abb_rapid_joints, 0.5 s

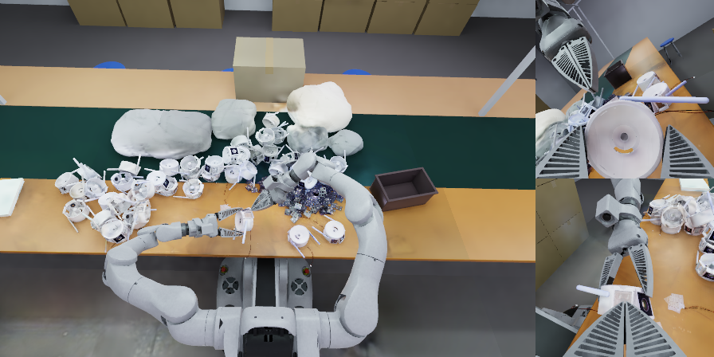R joints 22 -21 -137 -64 80 15 67, 508 61 219, -27 68 -68, 94 35 -2, 0. L joints 11 67 125 -75 -30 -64 -12, 479 120 150, 29 -93 -24, -82 -12 -55, 105. Camera -92 16 1373, 55 -1 -83, 1 -100 2
T_ROB_R: MoveAbsJ [21.6,-21.4,-137.0,-63.9,80.2,14.5,66.8], vmax, fine, tool0;
T_ROB_R: g_MoveTo 0.0;
T_ROB_L: MoveAbsJ [11.0,67.4,124.9,-75.0,-30.5,-64.2,-11.9], vmax, fine, tool0;
T_ROB_L: g_MoveTo 104.7;

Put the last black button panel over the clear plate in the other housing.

T_ROB_R: MoveAbsJ [21.6,-21.9,-137.2,-63.3,80.0,14.8,67.5], vmax, fine, tool0;
T_ROB_L: g_MoveTo 63.5;
